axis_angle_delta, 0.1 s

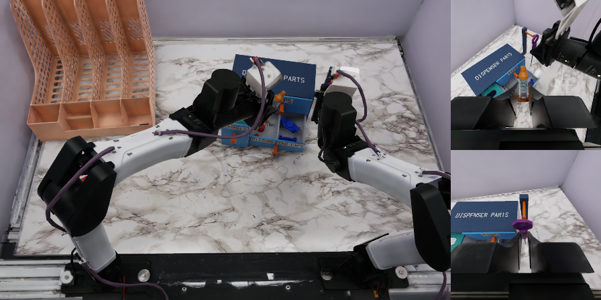R 400 -239 161, 96 -19 -21, -19 -98 1, 14. L 348 -88 211, 54 -80 -26, -83 -55 0, 21. Camera -178 32 917, 50 -1 -87, -2 -100 1

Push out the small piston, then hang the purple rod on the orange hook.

right position: 1.1 -0.1 0.9; rotation: 0.36 -0.93 -0.03 1.4; gripper: 0.0
left position: 0.0 0.0 0.0; gripper: 0.0
